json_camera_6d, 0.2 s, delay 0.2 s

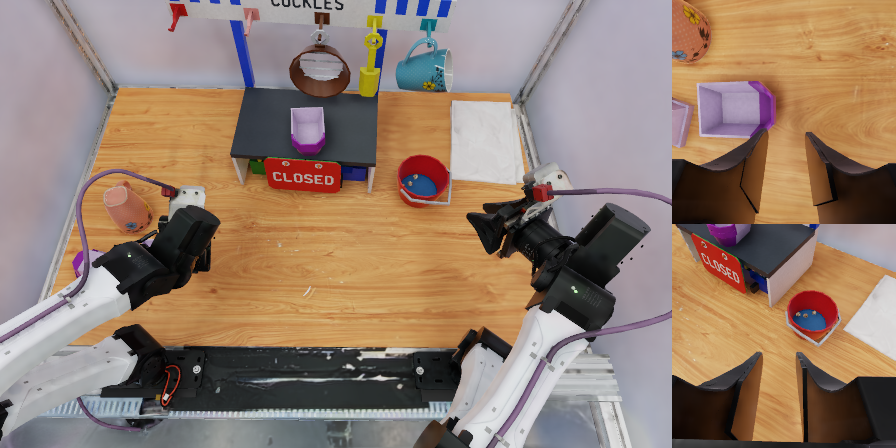R 242 -21 680, -51 -64 58, 85 -47 24, 29. L -290 50 817, -18 -30 94, 98 6 21, 35. Camera 855, 2 -46 -89
{"right": {"position": [0.242, -0.021, 0.680], "rotation": [-0.119, -0.611, -0.783, 0.852, -0.468, 0.235], "gripper": 0.029}, "left": {"position": [-0.290, 0.050, 0.817], "rotation": [0.117, -0.952, -0.282, 0.977, 0.059, 0.206], "gripper": 0.035}}

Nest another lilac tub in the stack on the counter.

{"right": {"position": [0.242, -0.021, 0.681], "rotation": [-0.119, -0.612, -0.782, 0.852, -0.467, 0.236], "gripper": 0.030}, "left": {"position": [-0.306, 0.065, 0.835], "rotation": [0.156, -0.952, -0.263, 0.960, 0.084, 0.265], "gripper": 0.036}}
